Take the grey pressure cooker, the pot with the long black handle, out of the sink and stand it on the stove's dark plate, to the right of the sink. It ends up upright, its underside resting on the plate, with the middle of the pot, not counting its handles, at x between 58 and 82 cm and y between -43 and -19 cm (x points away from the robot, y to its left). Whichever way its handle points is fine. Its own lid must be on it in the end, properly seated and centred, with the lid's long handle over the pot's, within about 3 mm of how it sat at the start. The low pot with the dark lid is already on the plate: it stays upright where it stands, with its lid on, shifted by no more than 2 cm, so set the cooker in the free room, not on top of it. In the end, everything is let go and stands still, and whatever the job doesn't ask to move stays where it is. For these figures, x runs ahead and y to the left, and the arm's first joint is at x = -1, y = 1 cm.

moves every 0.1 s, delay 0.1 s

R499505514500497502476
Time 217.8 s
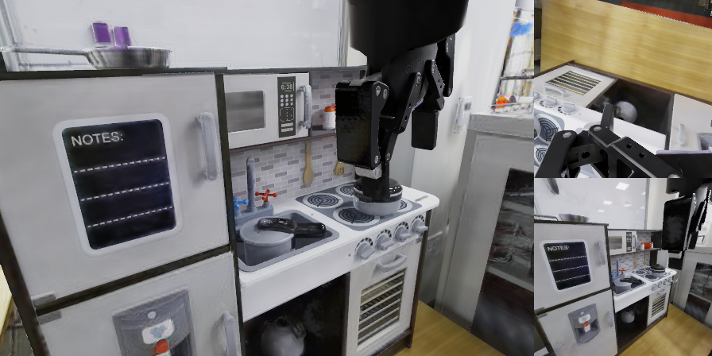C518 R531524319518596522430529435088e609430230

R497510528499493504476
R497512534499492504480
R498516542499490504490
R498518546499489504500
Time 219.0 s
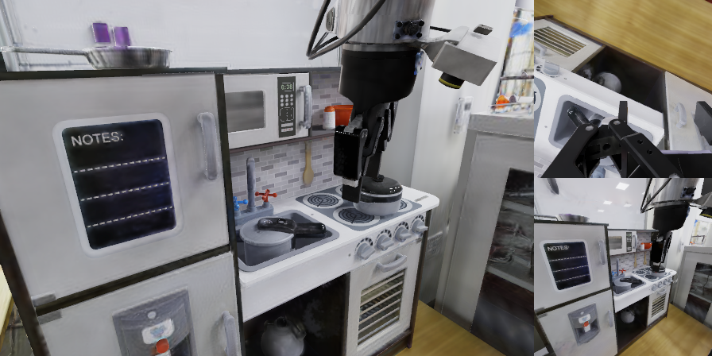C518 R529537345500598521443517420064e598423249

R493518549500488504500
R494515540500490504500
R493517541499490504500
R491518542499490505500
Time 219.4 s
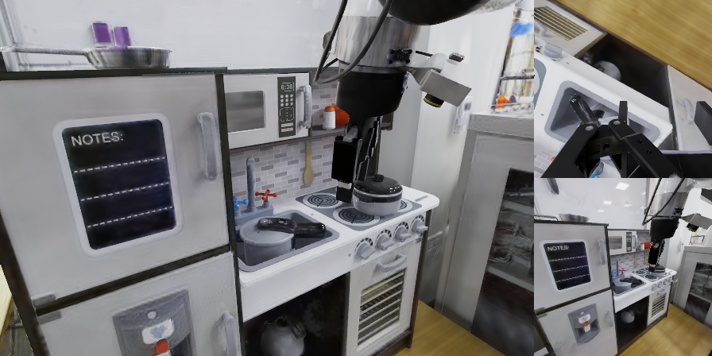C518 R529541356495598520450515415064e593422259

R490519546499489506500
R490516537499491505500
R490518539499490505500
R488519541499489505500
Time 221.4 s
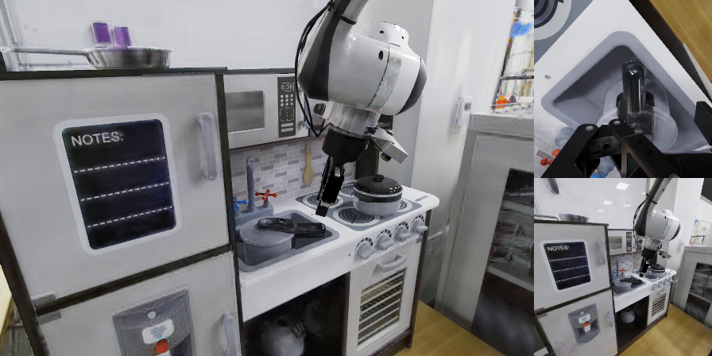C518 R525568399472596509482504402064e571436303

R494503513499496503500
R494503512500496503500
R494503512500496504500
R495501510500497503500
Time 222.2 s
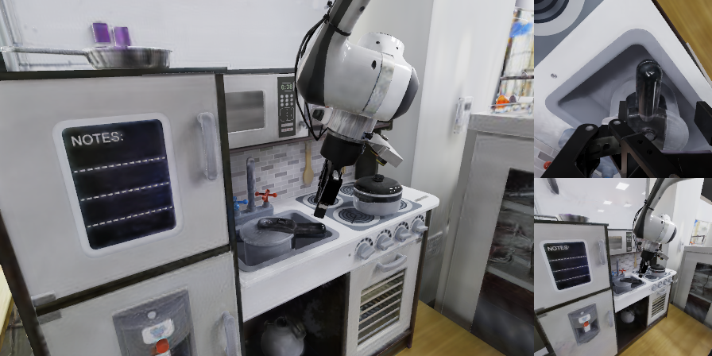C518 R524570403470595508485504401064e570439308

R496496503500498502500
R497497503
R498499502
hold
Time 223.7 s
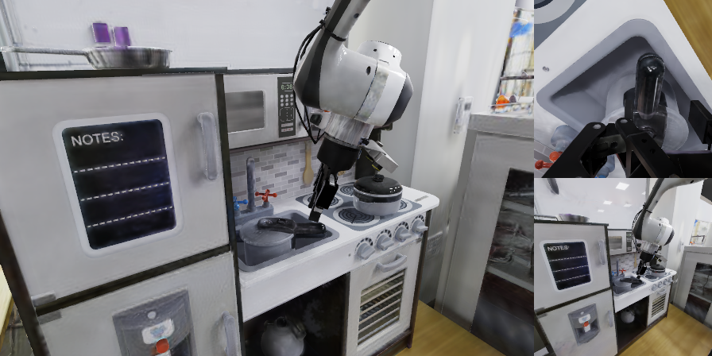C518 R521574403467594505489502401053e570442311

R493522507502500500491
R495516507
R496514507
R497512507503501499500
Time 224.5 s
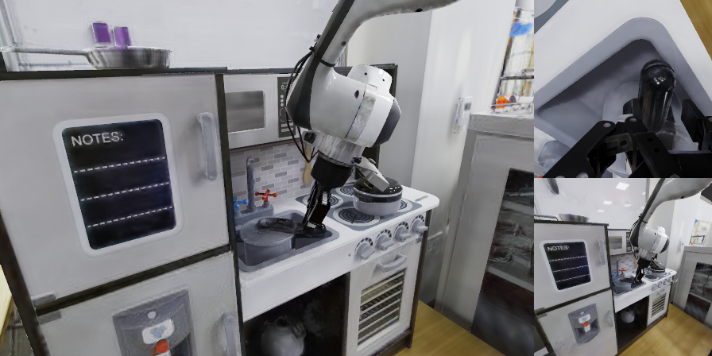C518 R518583404466594504489501401042e567447316

R499508506
R499508506503501499500
R499506506503501499500
R500504505
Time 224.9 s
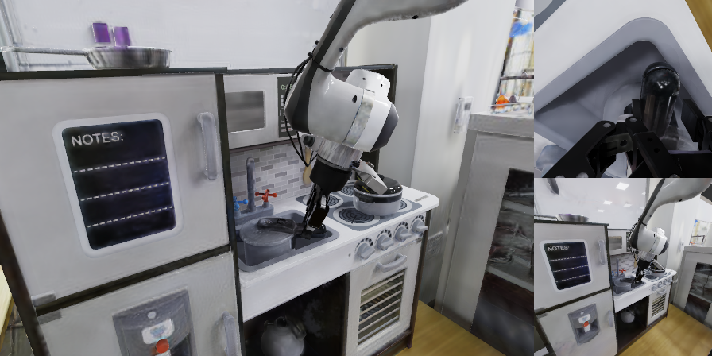C518 R518584404466594504489501401042e567448317

R500503505
R501501505
R501501504
R500501503
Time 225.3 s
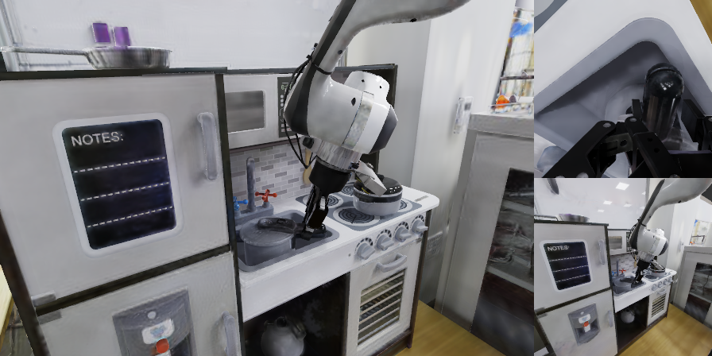C518 R517585405466594505489502401042e567449318

R500501501501500499460
R500501500500500499460
R501501499500500500461
R501500499500500500470
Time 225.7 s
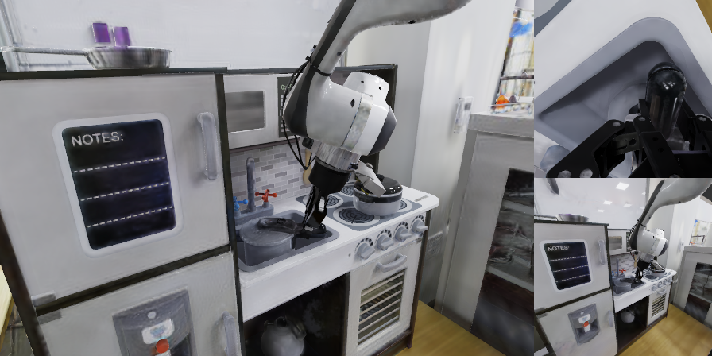C518 R517585406466594507489503401030e567449318

R501500499500500500470
R501500499500500500470
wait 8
R502490499
R504481499500501501490
R515471499500506501490
R525461499500510502490
R532453498500516503490
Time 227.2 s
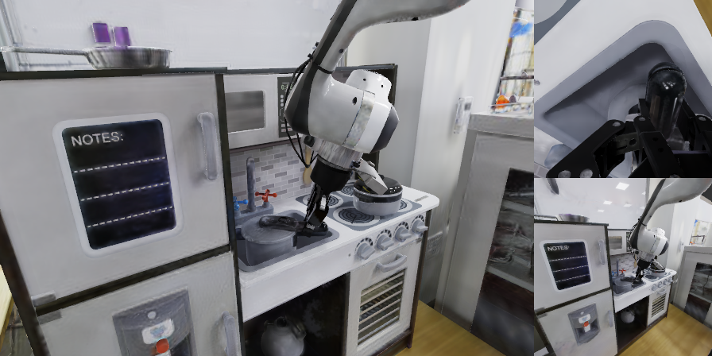C518 R519583406466594508487504401030e568447317

R534448496500521503490
R529447493500524502490
R524448491500526502490
R516456491499527502490
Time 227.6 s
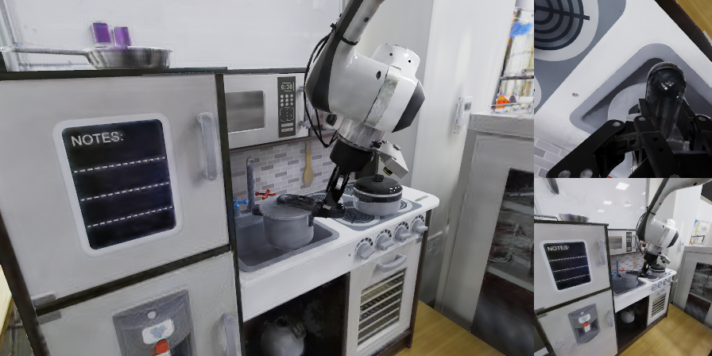C518 R529572408467593515469504405030e572440310

R511464492499527501490
R505475492499519500490
R502484493499512500490
R500489495499506499490
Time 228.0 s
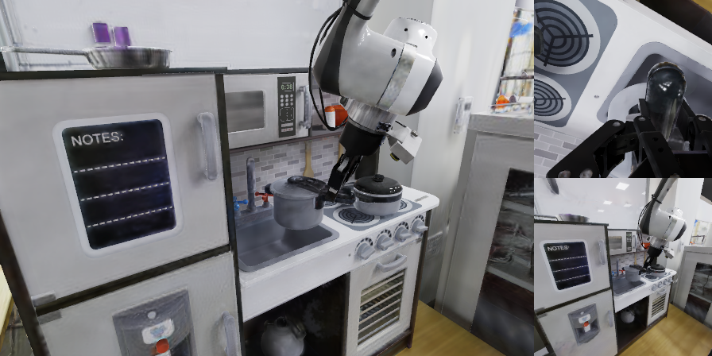C518 R533564407469592522448504415030e573435303

R501491497499504499490
R501491499
R500491499
R499491499
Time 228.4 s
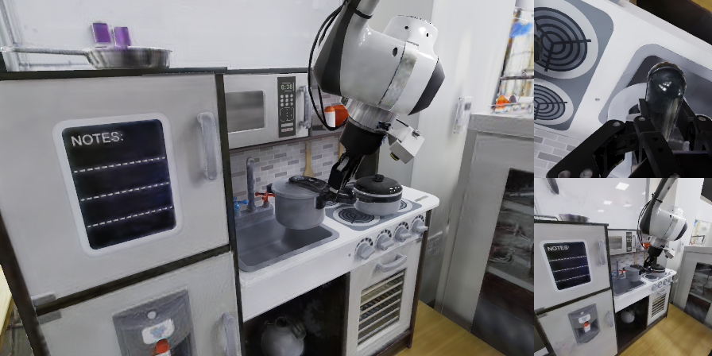C518 R533563406471593523445503416030e573434302

R498493498
R499496498
R500499498
R500501498
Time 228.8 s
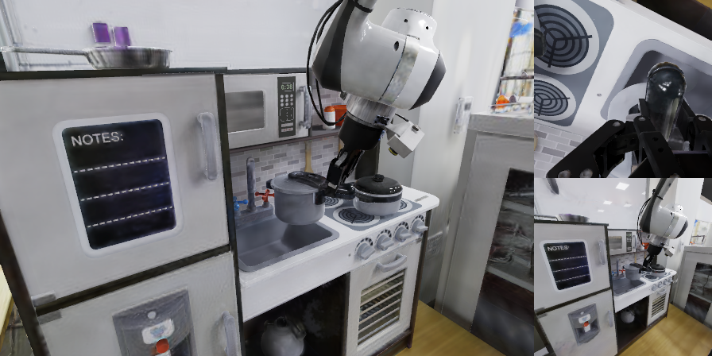C518 R533561406471593524444504417030e573434301

R500502499
hold
hold
hold
hold
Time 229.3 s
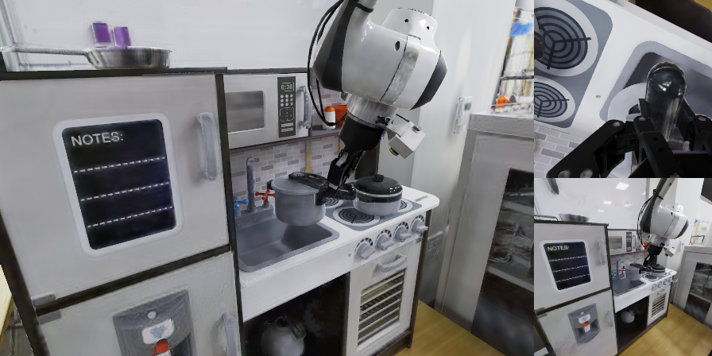C518 R533561406471593523444504417030e573433300

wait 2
R500500502
R502500506500507501490
R504500511500514501490
R505501515501521501490
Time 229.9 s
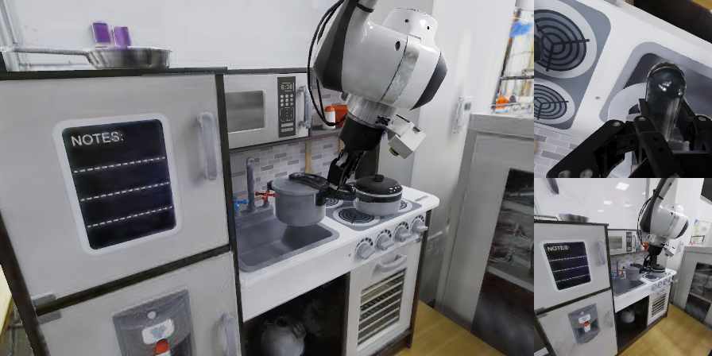C518 R533561406471593523442502419030e573433300

R504501519502524500490
R502503521502525499490
R501505523502526499490
R501506525503526499490
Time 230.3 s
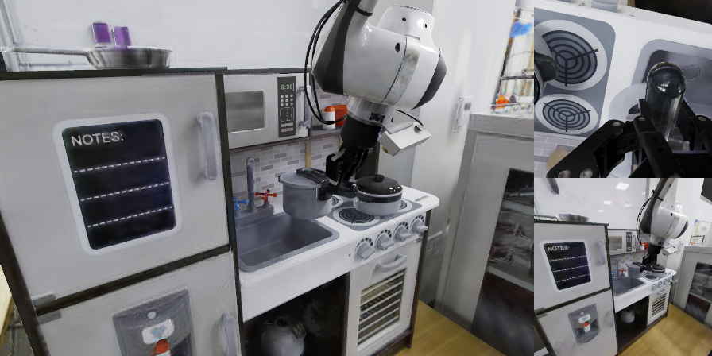C518 R535560409476593527425500434030e571434300

R501506528503526499490
R500507530503526499490
R500507532503526499490
R499507534504526499490
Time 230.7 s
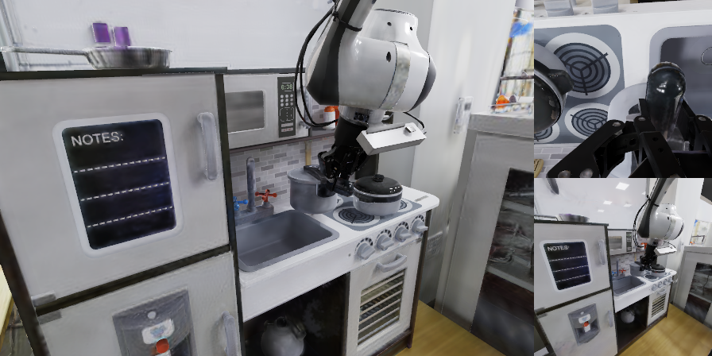C518 R536561414485594532410500456030e566436301

R498508534503525498490
R497509535503525498490
R497510535502524498490
R497509528502518498490
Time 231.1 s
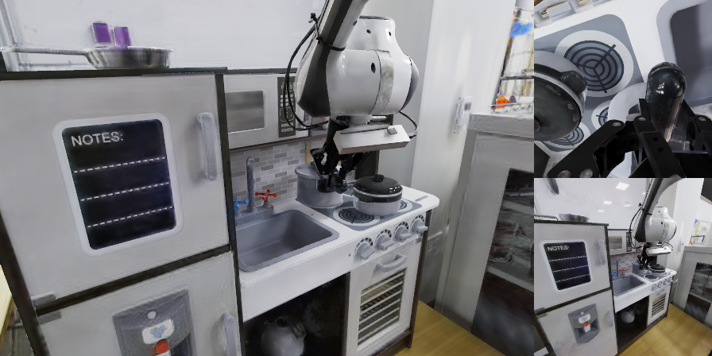C518 R536561421494593536402501481030e558440302

R498511526502515498490
R499512523501512498490
R499512520501511498490
R499513516501507498490
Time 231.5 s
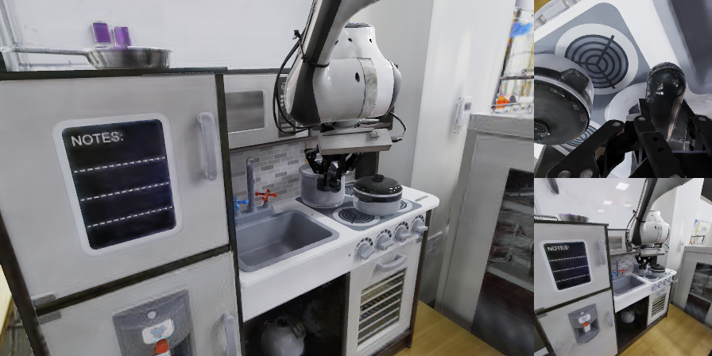C518 R536563427500593537400501497030e552445304

R498514512501504499490
R498515508
R498512507
R498512506
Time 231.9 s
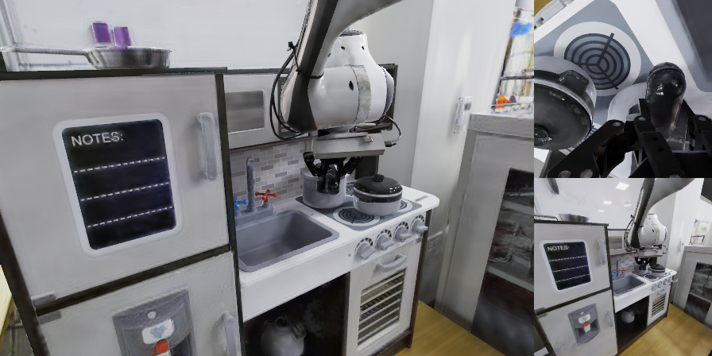C518 R536566429503593537400502501030e549448306

R497512506
R497511506
R497509506
R497507507
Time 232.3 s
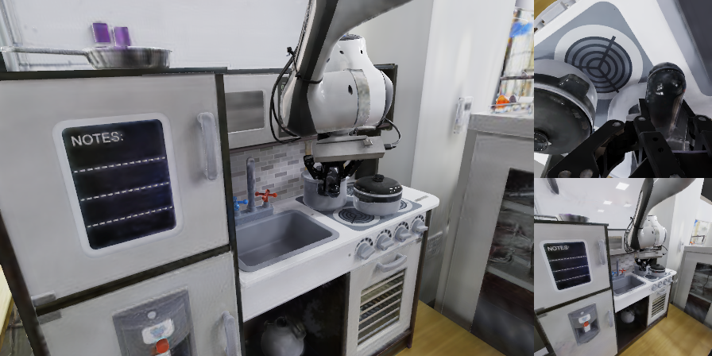C518 R537567429504593536400503501030e549449306

R496506507
R496506507
R497506507
R497506506
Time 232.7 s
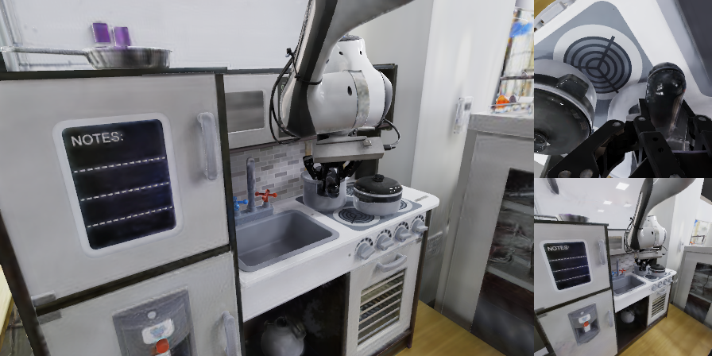C518 R536568429503593536400503501030e548450306

R498505505
R499503503
R499502501
hold
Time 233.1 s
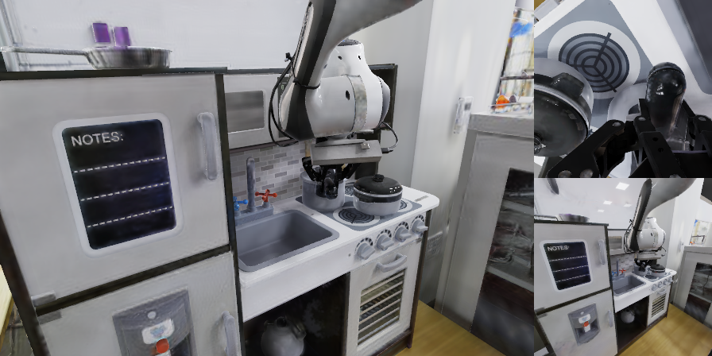C518 R536569431503593537400502502030e548451308

hold
hold
R500500499500500499528
R500500499500500499528
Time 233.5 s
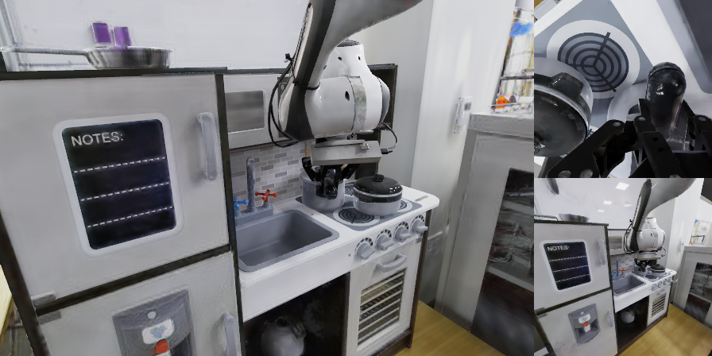C518 R536569431503593538400502502030e548451308

R500500499500500499528
R500500499500500499520
R500500499500500499511
hold
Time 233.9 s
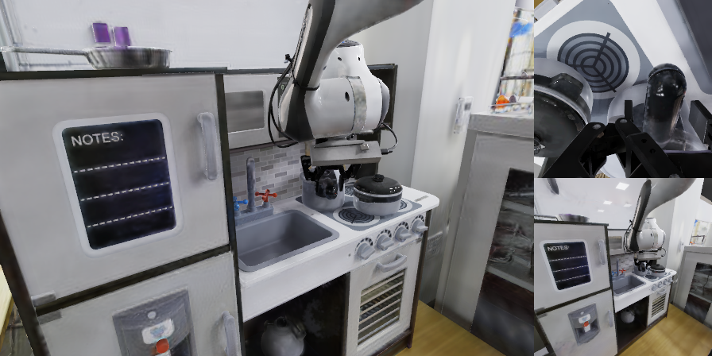C518 R536569431503593538400502502057e548451308

hold
R502499500
R502499500
R502500499
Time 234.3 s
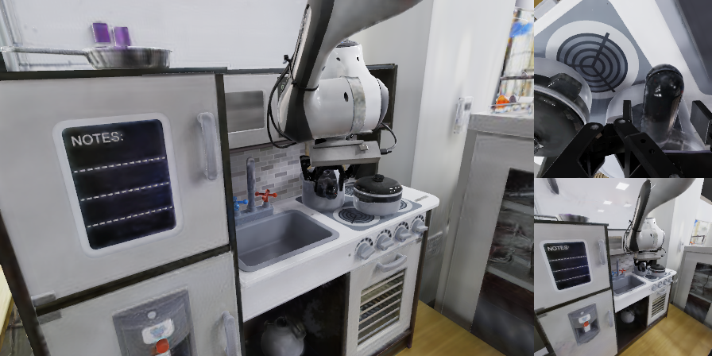C518 R535569431503592538400503502058e547451307

hold
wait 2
R500490492
R500480485
R499467475
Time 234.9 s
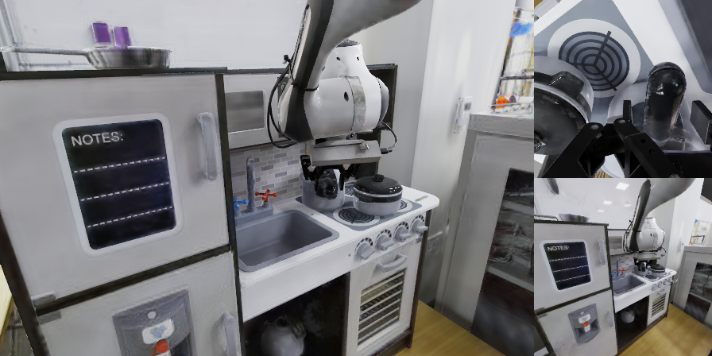C518 R536568431504592539400503502058e547451306

R499456465
R504451456497500502500
R511450449496500503500
R512465456495499503500
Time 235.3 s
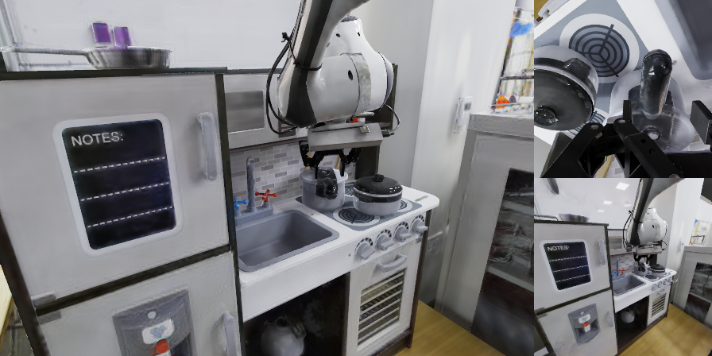C518 R535557427506591541400505503058e548445299

R509481465495499503500
R505494475495499502500
R503500483496500501500
R502501487497500500500
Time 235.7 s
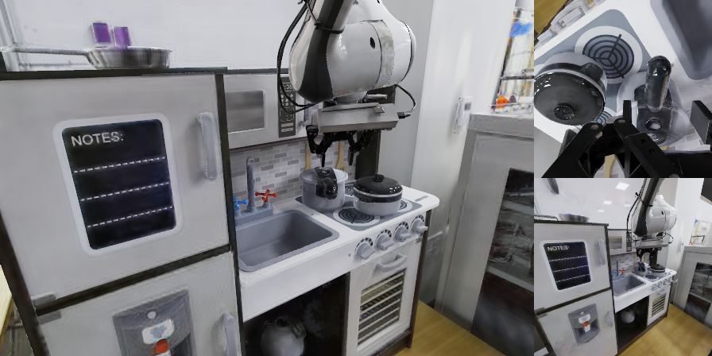C518 R538550420504592540400503502058e554437293

R501500489
R500498491
R500497494
R500497497
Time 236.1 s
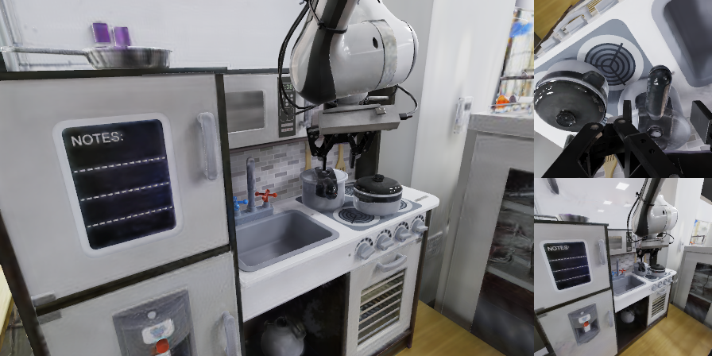C518 R538550417504592538400504502058e555437292

R501498499
hold
hold
hold
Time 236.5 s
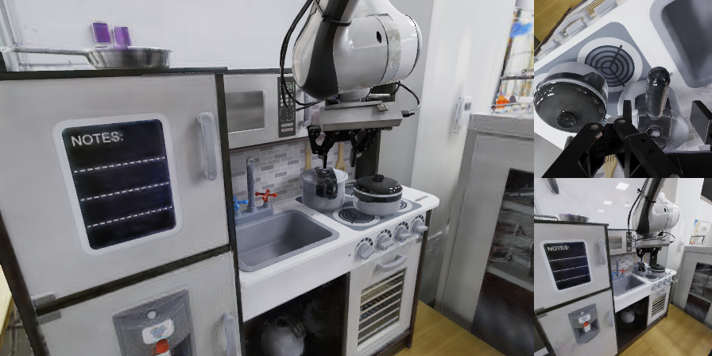C518 R538549416503593537400503502058e556436291

R500501502
R500501502
R500501502
R500501502
R500501502
R500501502
R500501502
R500501502
R500501502
R500501502
R500501502
R499500502
R499500502
R499499502
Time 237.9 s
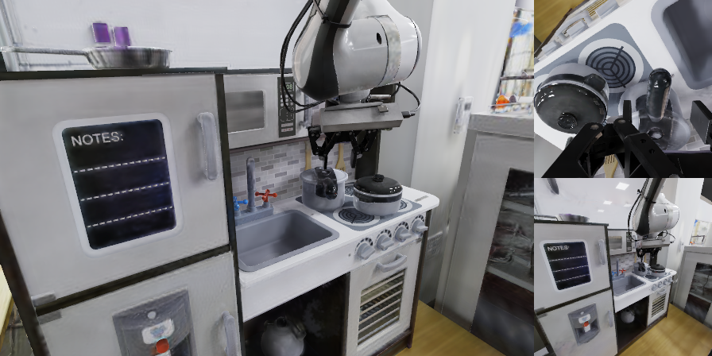C518 R538550416504593537400503502058e556436292

R499499502
R499499502
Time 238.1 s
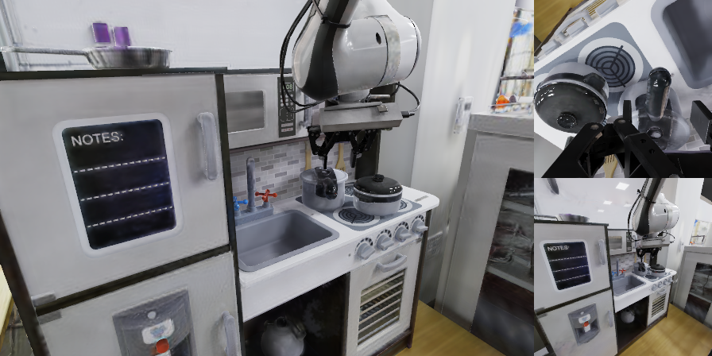C518 R538550417504593537400503502058e556436292

done
